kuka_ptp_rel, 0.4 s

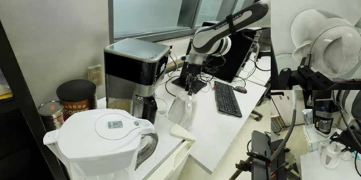R joints -34 32 11 -104 7 123 -52, 557 -200 217, -12 29 -95, -40 86 31, 87. Camera 430 525 650, 46 -70 -55, -80 -59 7

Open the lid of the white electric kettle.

PTP_REL {A1 0.02, A2 2.05, A3 -0.40, A4 1.40, A5 0.14, A6 0.10, A7 -0.64}
GRIP(87.6)
